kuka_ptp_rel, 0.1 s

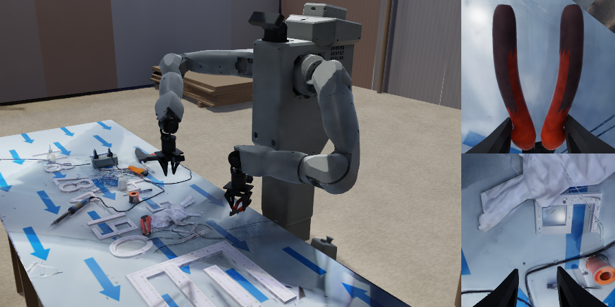R joints -86 -56 111 113 -21 -54 50, 474 -198 141, 1 1 -100, 100 -2 1, 34. L joints 46 47 -88 -123 -39 23 81, 312 71 49, 0 0 -100, -55 83 0, 47. Torso joints -72. Base. Head 0 54. Camera 1241 1434 877, -51 -79 -34, -84 55 0

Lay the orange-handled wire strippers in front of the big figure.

R: GRIP(33.8)
L: PTP_REL {A1 0.02, A2 0.03, A3 0.06, A4 -0.10, A5 0.06, A6 0.00, A7 0.07}
L: GRIP(1.1)
